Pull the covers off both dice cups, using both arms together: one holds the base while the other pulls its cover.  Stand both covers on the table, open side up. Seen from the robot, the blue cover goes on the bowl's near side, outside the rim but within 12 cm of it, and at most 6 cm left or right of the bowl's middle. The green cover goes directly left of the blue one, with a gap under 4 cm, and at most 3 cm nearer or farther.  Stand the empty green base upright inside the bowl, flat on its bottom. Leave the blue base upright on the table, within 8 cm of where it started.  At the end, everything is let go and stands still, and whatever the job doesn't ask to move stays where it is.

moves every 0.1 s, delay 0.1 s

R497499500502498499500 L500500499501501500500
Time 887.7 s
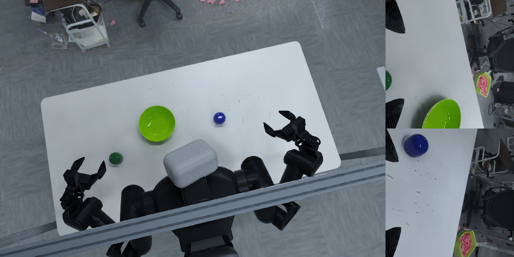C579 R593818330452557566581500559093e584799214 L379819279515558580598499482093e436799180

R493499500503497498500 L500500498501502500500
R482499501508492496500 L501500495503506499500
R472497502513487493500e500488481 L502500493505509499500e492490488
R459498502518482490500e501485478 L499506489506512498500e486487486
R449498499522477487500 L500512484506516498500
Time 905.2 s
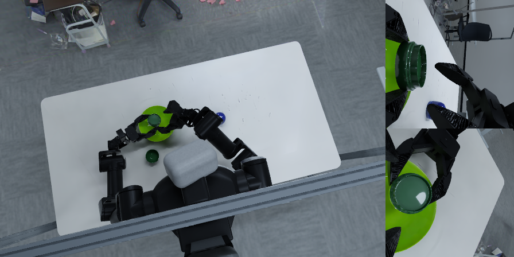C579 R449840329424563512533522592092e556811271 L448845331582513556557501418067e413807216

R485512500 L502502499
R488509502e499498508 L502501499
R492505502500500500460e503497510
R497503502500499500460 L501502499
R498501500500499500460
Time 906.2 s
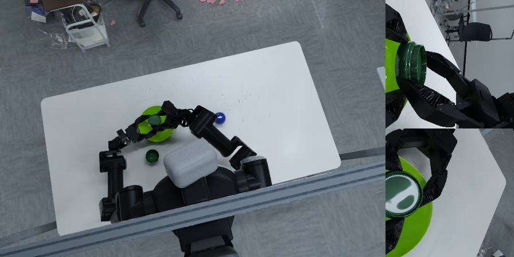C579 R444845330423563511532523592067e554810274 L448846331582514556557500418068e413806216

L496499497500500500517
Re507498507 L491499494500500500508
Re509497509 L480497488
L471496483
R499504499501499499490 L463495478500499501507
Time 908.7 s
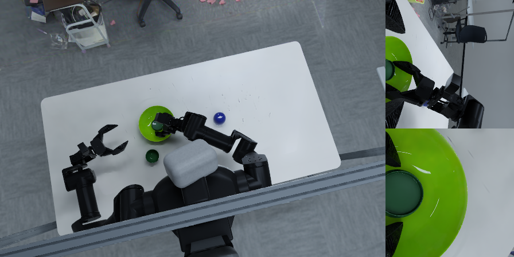C579 R445868329439577519529500596081e557807282 L414820311582513556557500418092e397791198

hold
hold
R501496500
R502492500
R505477500
R508465500
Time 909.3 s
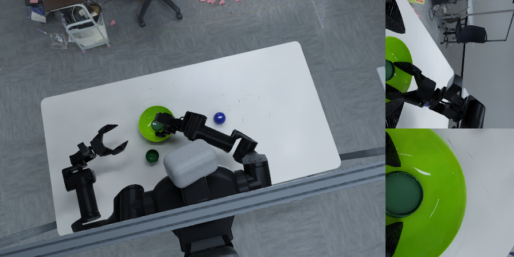C579 R446866328439577518529500596081e558807282 L414820311582514556557500418092e398791198

R515454501501500503500 L502499500502499501500
R524450501501500504500 L504498500504499502500
R539461502502500505512 L507497499507498503500
R547470503503500508512 L509496500509497504500
R560487503502500508509e576485480 L512495499511496506500
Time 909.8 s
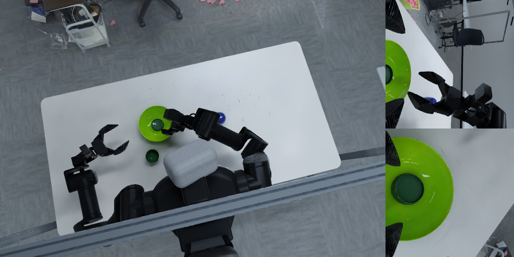C579 R459845329434572520528500596086e571804281 L416819311580513559559508419092e400792196

R565495504502499509500e583476471 L513493500512495507500
R572503505503499508500 L514492499512495507500
R572505503503499508500 L514492499512495507500
R573507502501499508500 L514492499512494508500
R574508503501500508500 L514493500512494508500
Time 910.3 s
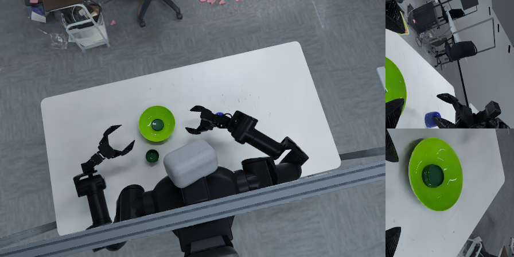C579 R491841331420556521525499597092e608791266 L422815311572510568562534429092e409796191

R575508504501500508500e530469464 L514492499512494508500
R574509503501500508500e517480467 L514492499512494509500
R574509506501501508500 L514492499511494509500
R573508505501500507500 L514491500511494509500
R564508505501500506500 L514491500511494510500
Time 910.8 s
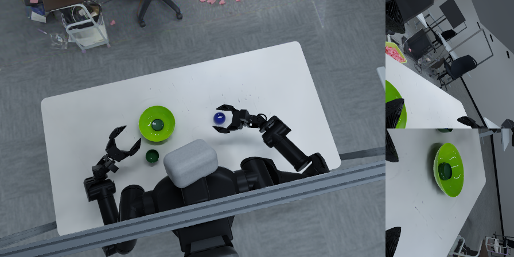C579 R526841333410540520522500598092e621779252 L429812312563506578561558446092e421799186

R555509505501501506500e491514490 L513492500511494510500
R539516505500501505500e485522495 L513492500510494510500
R527521506500501504500 L513491500510493510500e516497490
R513529504 L513491499510493510500e511494488
R505538503 L515494497508496510500
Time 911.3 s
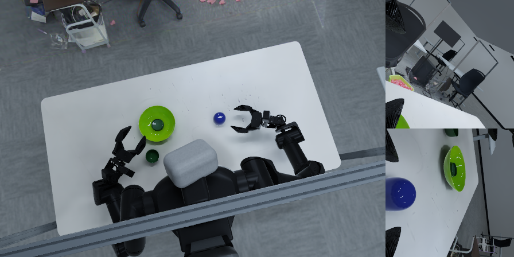C579 R547848335407531520521500598092e615785250 L435807312552502586553578467092e432800183

R500536501 L512494499506496508500
R499531501 L508494500505496506500
R499520501 L505496500503497503500e491490489
R499511501 L502498500502499502500e479487487
R500504501 L506503497
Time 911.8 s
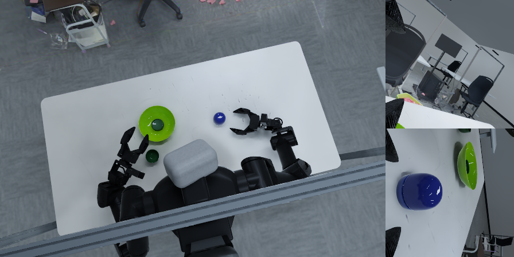C579 R548863335407531521522500598092e606795254 L439805312545500589544587478092e436798179

L504502499
L503501500
L502500500
hold
hold
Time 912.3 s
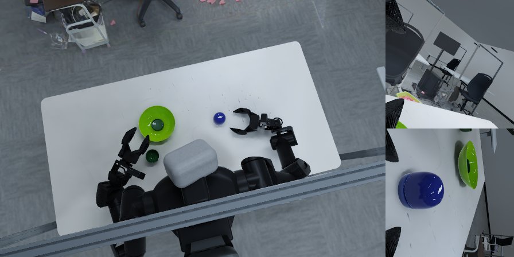C579 R548864335407531520522501598092e605796255 L440805312546500589544587477092e434797178

hold
R498501499
R496501499
R490504500
R484506500
R479508502
R476508505
R478507506
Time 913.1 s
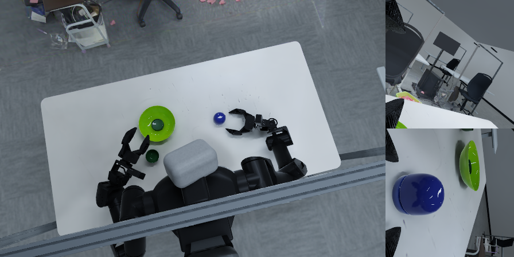C579 R541867335407531520521500598092e603798255 L440805312546500589544587477092e434797178

R482507505
R489505504500501500460
R494503502500501500460
R498501501500501500460
R499501501500500500475
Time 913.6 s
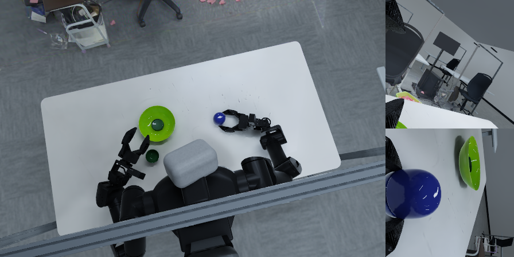C579 R534869337407530521522500598071e599801257 L440805312546500589544587477092e434797178

R500501501500500500475
R500501500500500500475
hold
hold
R500498500 L502500500501500501500
R500496500 L503499500502501502500
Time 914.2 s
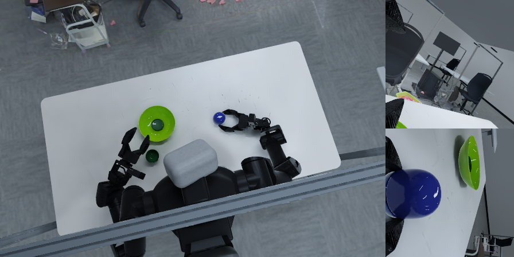C579 R534869337407530521522500598071e599800257 L440805312547500588543587477092e433797178

R501488500 L508497501506503505500e483498503
R501480501 L512497502510505509500e479500507
R500469501 L520497501515509514500
R499462499 L523495502519510517500
R495456497501498501490 L524492504523510518500
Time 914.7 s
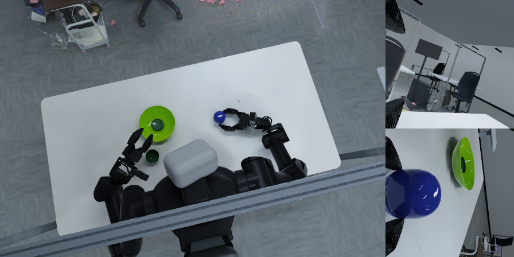C579 R534860337407531521522501598071e605796253 L448804312557493582525596491092e428799183

R492455494501496501490 L525490506526509518500
R488453491501495502490 L525489507528508515500e500514528
R486453489501494502490e514484492 L526488506529508514500e494508521
R483453488501493502490e511486493 L531489502529508514500
R482451488501493503490 L532487502530507512500
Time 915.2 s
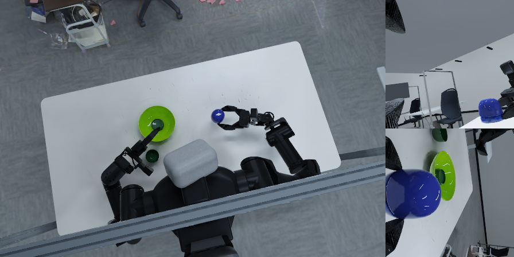C579 R528838333405529514514501599071e616786250 L462801313574478564495593537092e427807196

R481452487501493502490 L533488502530506509500
R481454486501493502490 L534489502530505507500e490503516
R481454486501492503490 L534491502529504505500e492504518
R481455487501492503490 L535495500529504505500
R481460486501492502490e503495505 L534494501529503503500
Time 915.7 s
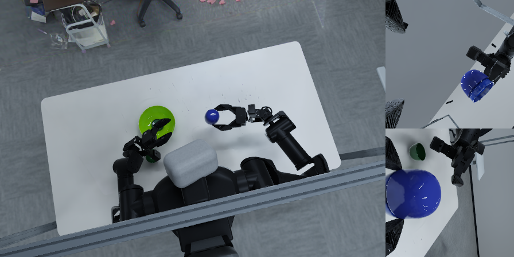C579 R519815326403525501502501600071e621778251 L478797315583462541486557581092e426809205

R481466486501493502490e500499506 L532492503529502500500
R481474489501494503490 L530492503526500498500e508507531
R483482489501493503490 L528493504524499497500e505504531
R486490490501494502490 L524498501519500499500
R489494492501496502490 L519497502514500498500
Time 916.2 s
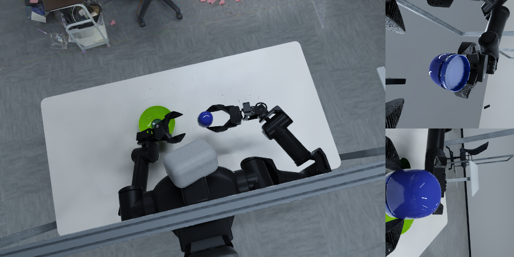C579 R510803320403521490490500599071e621777255 L493793315584448518486511598092e432813220

R493497495 L510496502509499498500e499500515
R496498497500498501490 L506498502504499498500e488498511
R498498498 L503502499
R499498500 L502501499
hold
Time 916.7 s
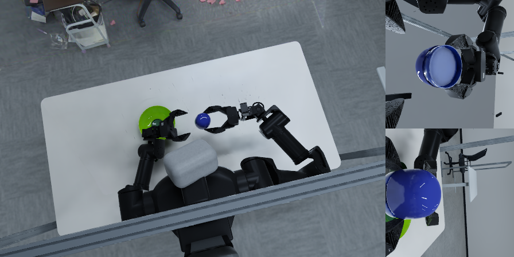C579 R508802318403520487486500599071e621778256 L497792316582445512486500599092e433813226

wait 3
L502500500
L504500500
L511500501e491498507
L518499503e490498511
L525501501
